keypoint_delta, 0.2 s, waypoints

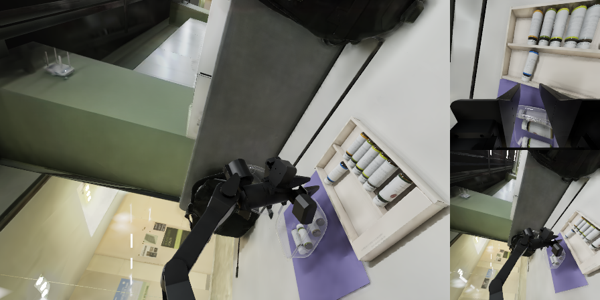R -262 312 446, 26 91 31, 6 31 -95, 32. Camera 390, -45 13 88, 29 96 0

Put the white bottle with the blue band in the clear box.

R518511501520490506491502503
